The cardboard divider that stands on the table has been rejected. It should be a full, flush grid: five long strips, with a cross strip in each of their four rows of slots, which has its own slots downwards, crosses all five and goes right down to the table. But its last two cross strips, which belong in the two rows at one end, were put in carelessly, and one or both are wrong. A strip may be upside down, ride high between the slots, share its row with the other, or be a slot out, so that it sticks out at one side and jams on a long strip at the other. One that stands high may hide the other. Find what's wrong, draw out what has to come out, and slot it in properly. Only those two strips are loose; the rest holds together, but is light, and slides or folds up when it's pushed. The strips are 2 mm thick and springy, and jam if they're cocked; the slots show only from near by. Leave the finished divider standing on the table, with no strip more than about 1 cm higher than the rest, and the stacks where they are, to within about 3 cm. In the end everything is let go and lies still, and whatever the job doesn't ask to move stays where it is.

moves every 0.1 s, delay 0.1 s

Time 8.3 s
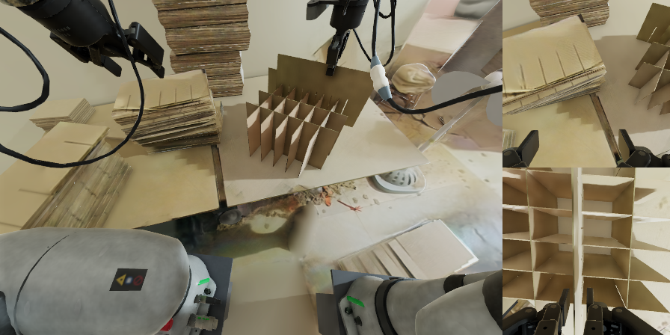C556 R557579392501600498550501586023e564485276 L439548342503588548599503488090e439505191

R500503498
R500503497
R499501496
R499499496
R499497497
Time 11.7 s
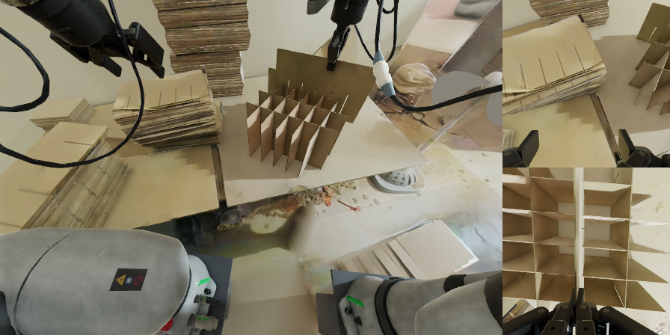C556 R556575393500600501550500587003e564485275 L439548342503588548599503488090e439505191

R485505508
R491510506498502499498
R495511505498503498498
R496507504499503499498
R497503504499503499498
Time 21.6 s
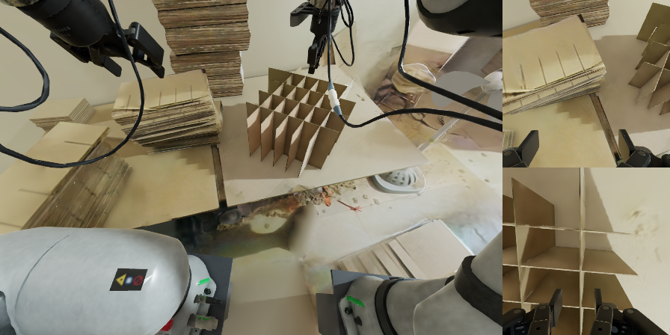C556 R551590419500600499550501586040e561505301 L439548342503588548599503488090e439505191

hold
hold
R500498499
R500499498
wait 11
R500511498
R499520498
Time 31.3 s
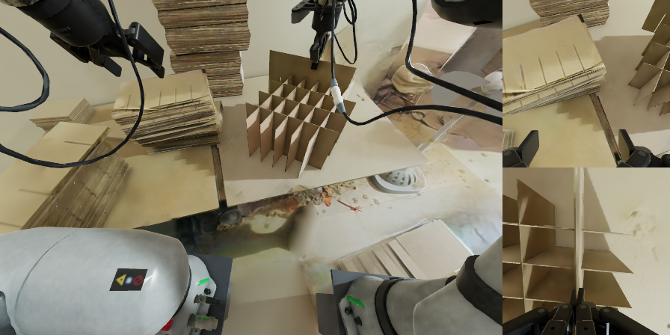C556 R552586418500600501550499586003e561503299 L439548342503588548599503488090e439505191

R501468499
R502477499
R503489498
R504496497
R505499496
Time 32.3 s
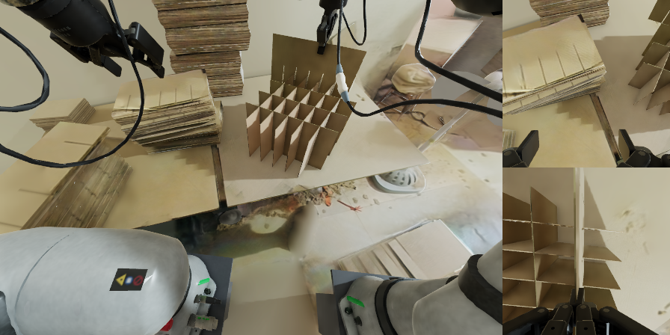C556 R554575418500600501551499586003e562501297 L439548342503588548599503488090e439505191

R501500495
R500500497
hold
hold
hold
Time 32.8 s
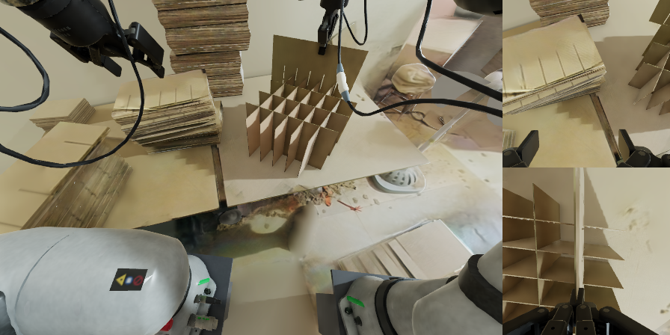C556 R555575416500600499550501586003e563501297 L439548342503588548599503488090e439505191

hold
R503500498
R507500496
R513501493
R517501490
R514501492
R513501492
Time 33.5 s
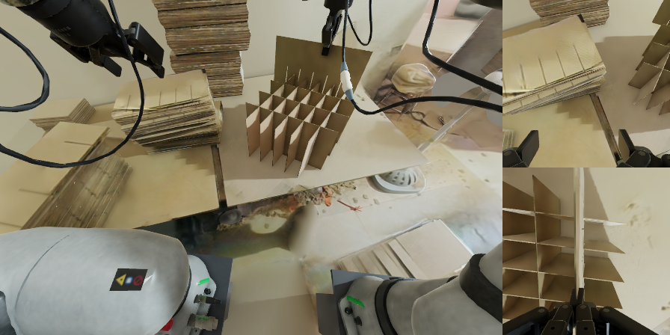C556 R559575414500600498550502586003e564499296 L439548342503588548599503488090e439505191

R511502493
R510502494
R508502496
R508504496
R508505497
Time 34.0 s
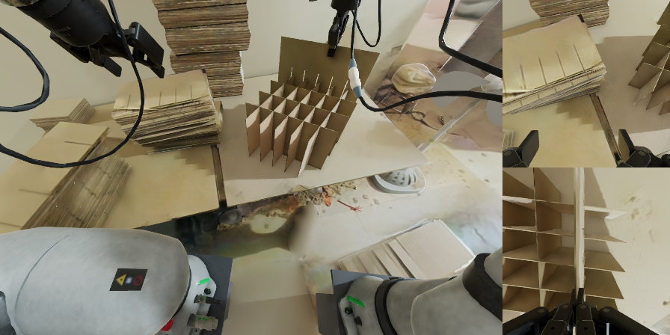C556 R562575412500600498550502586003e565497293 L439548342503588548599503488090e439505191

R508507497
R509507497
R507506498
R506504499
R504502500
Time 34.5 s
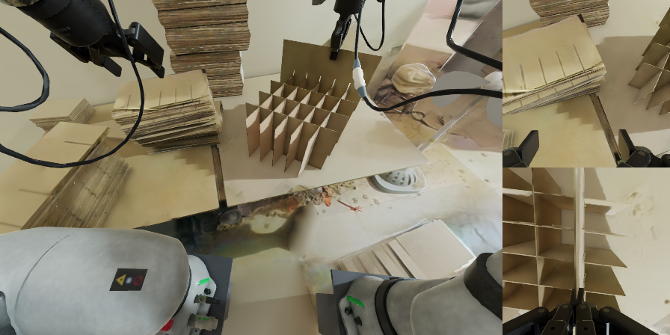C556 R564577410500600498550502587003e566496292 L439548342503588548599503488090e439505191

R503501501
R502500502
R502500502
R502500502
R502500501
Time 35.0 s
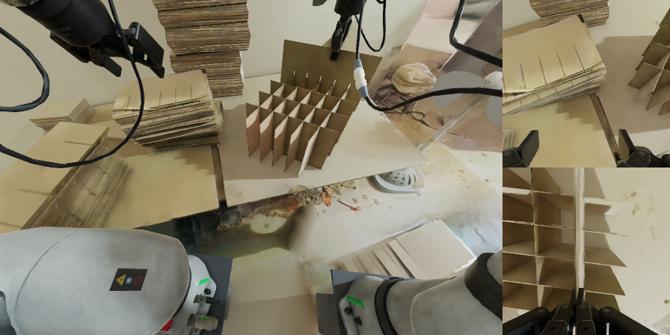C556 R564577410500600499550501586003e566496292 L439548342503588548599503488090e439505191

hold
hold
hold
hold
hold
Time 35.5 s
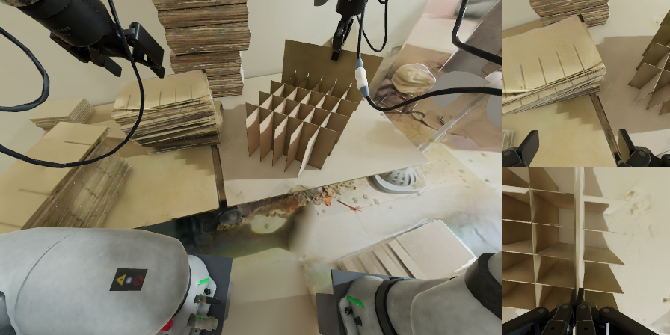C556 R565577410500600499550500586003e566495291 L439548342503588548599503488090e439505191

hold
hold
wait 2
R500503500
R500505499
R500507499
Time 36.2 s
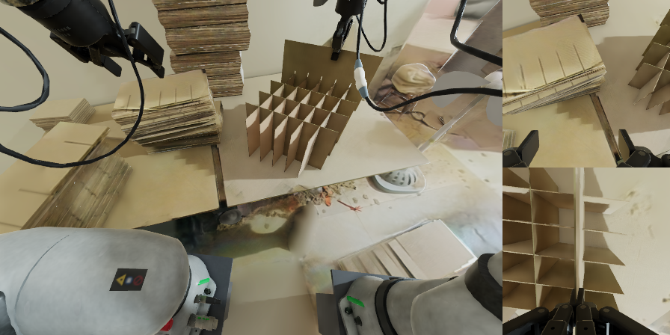C556 R565577410500600500550500586003e565495291 L439548342503588548599503488090e439505191

R500508499
R499508500
R499508500
R499508500
R499509500
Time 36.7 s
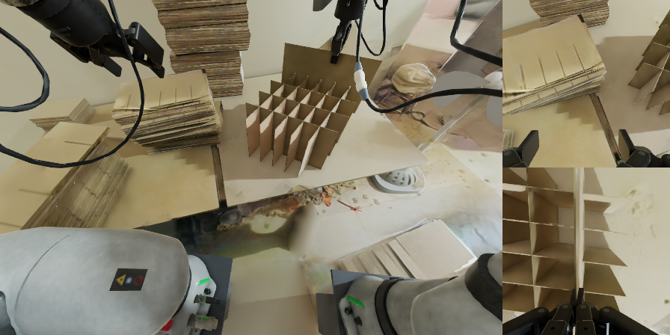C556 R565580410500600499550500586003e565495291 L439548342503588548599503488090e439505191

R499512500
R499516501
R499526501
R499535501
R498540502
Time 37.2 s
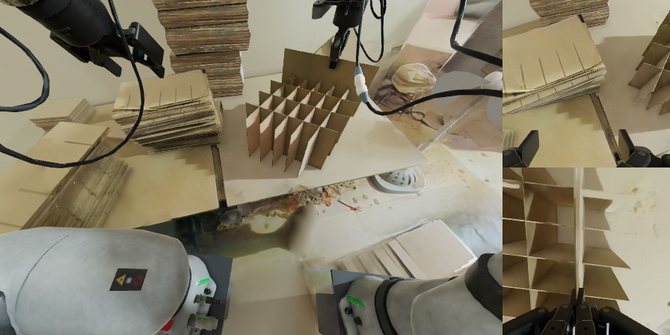C556 R565585410500600500550500586003e565496292 L439548342503588548599503488090e439505191

R498539503
R498535504
R498524504
R498519504
R498516504
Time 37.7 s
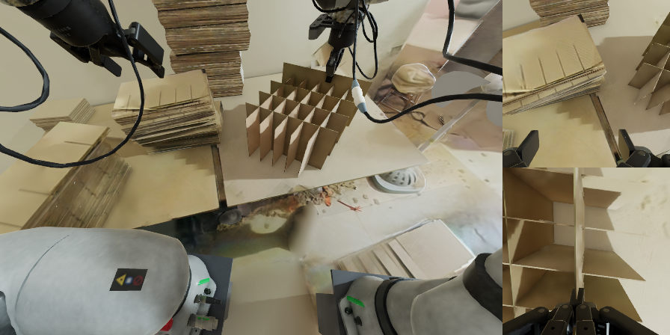C556 R565596409501600500550500586003e565497293 L439548342503588548599503488090e439505191

R498516504
R498516504
R498516504
R498516504
R498516505
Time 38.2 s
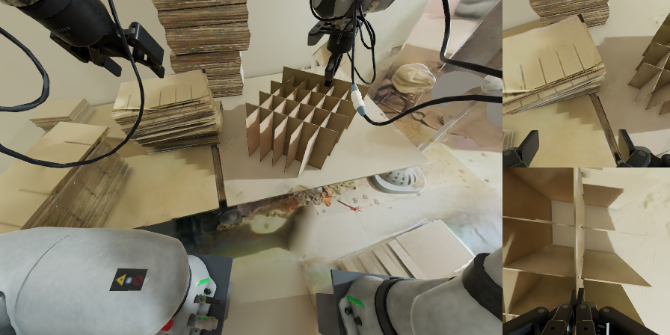C556 R565600409501600500550500586003e565498294 L439548342503588548599503488090e439505191

R497514505
R497512505
R497509505
R497507505
R497506504
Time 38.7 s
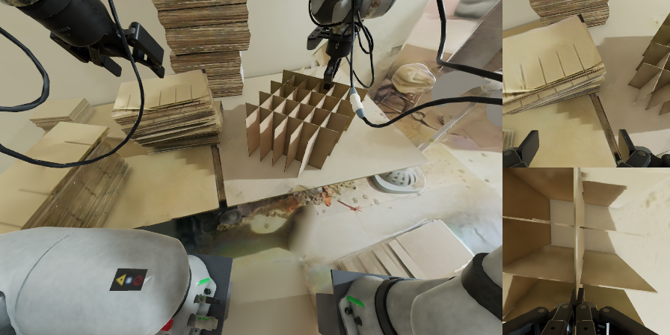C556 R565603409501600500550500586003e565498295 L439548342503588548599503488090e439505191

R497505504
R497505504
R497504504
R498502504
R499499504
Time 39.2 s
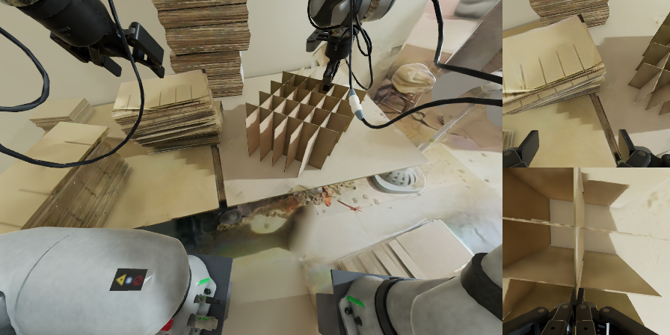C556 R565604409501600499550500587003e565499295 L439548342503588548599503488090e439505191

R499498504
R500498503
hold
hold
hold
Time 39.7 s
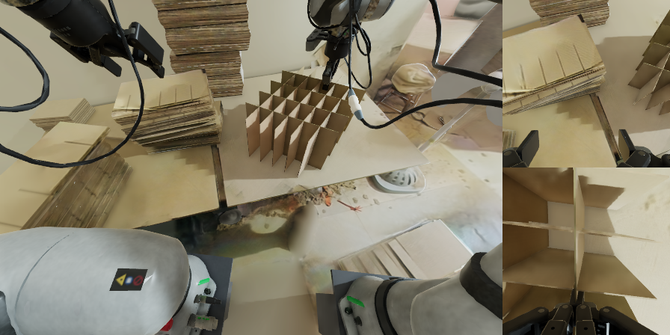C556 R565604411500600500550500587003e565500296 L439548342503588548599503488090e439505191

hold
hold
hold
hold
hold
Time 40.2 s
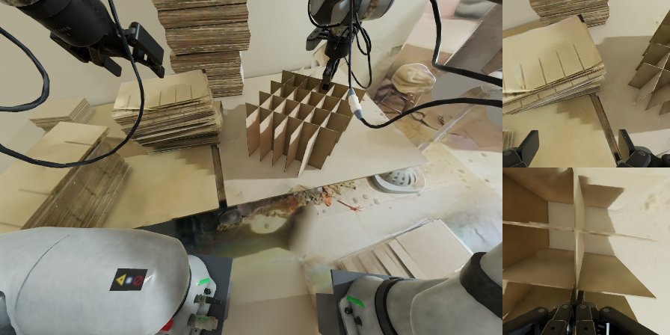C556 R565604410500600500550500586003e565500296 L439548342503588548599503488090e439505191

R500500499499500499527
R500500499499500499527
R500500500500500499526
R500501500500500499512
hold
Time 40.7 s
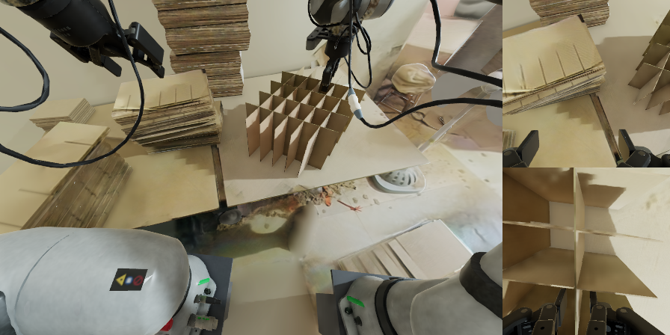C556 R565604410500600499550501586029e565500296 L439548342503588548599503488090e439505191

hold
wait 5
R501493500
R502486500
R502467500
R502451498
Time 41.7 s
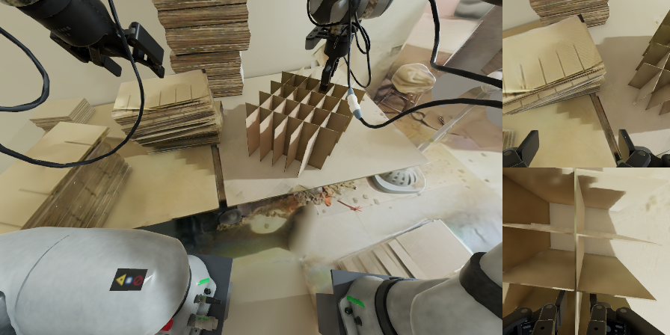C556 R564602411500600499550501587029e565499296 L439548342503588548599503488090e439505191

R502435497
R503426495
R504435494
R504448494
R505467495
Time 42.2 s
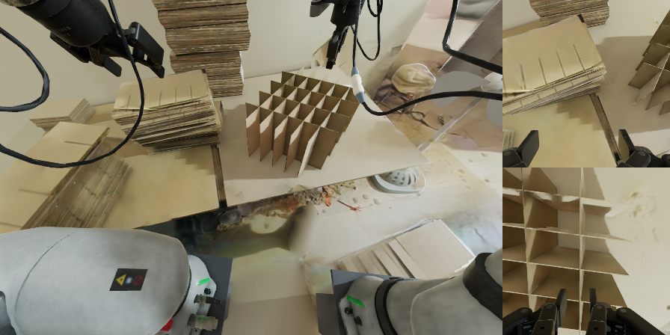C556 R563579411499600500550501587029e565497293 L439548342503588548599503488090e439505191

R505481496
R506491496
R506496496
R506497496
R506497496
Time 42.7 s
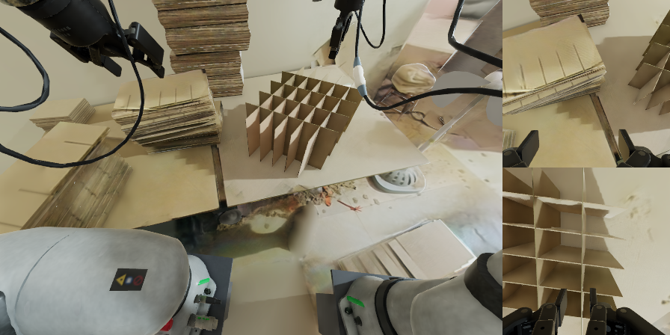C556 R563575411499600499550501587029e566496292 L439548342503588548599503488090e439505191

R506497496
R505497497
R503497497
R502497498
R501498498
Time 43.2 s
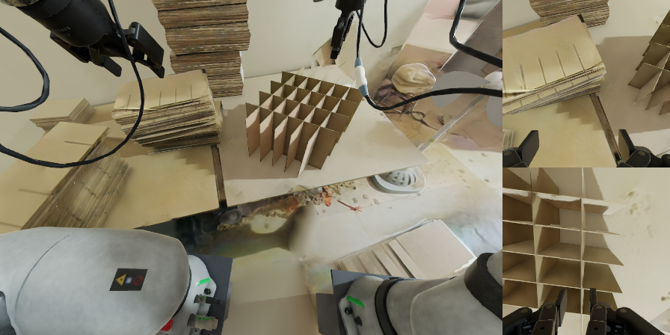C556 R564574411501600499550501586029e566496292 L439548342503588548599503488090e439505191

R500499498
hold
hold
hold
hold
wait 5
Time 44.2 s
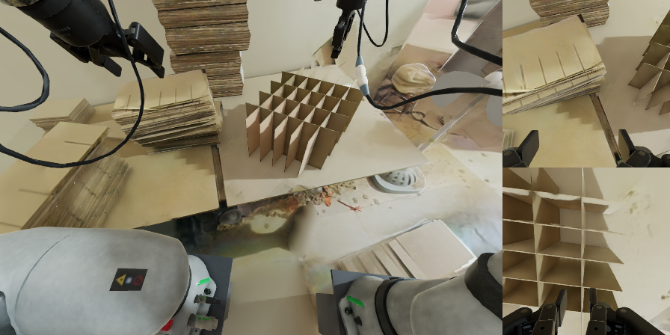C556 R565574410501600499551501586029e566496292 L439548342503588548599503488090e439505191

hold
hold
hold
hold
hold
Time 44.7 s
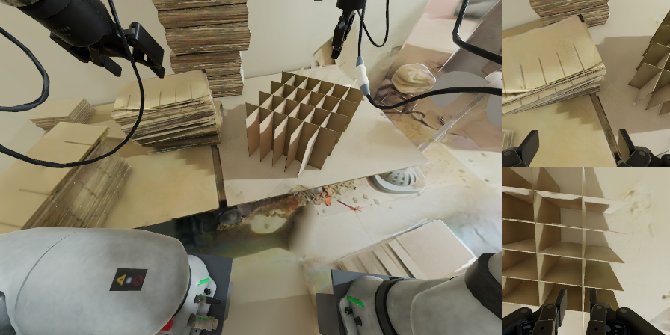C556 R565574410501600499551501586029e566495291 L439548342503588548599503488090e439505191

hold
hold
hold
hold
hold
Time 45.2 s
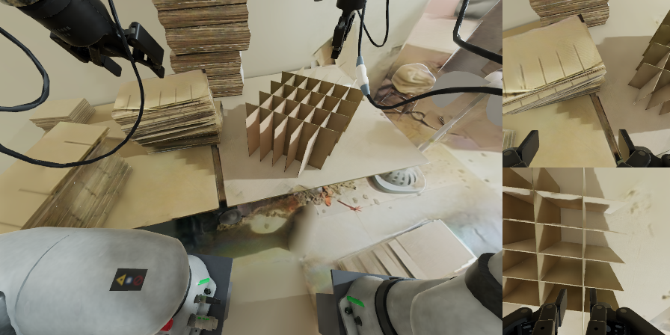C556 R565574410501600499550501586029e566495291 L439548342503588548599503488090e439505191

hold
hold
hold
hold
hold
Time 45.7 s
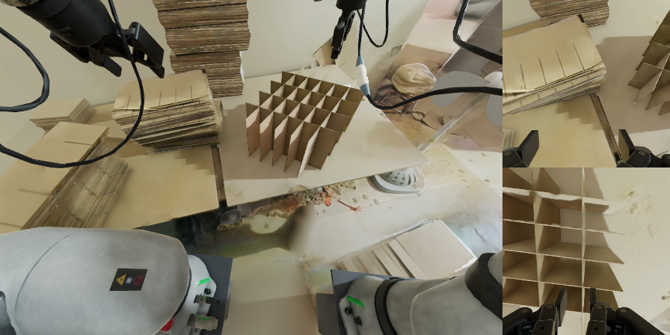C556 R565574410501600499550501586029e566495291 L439548342503588548599503488090e439505191

done
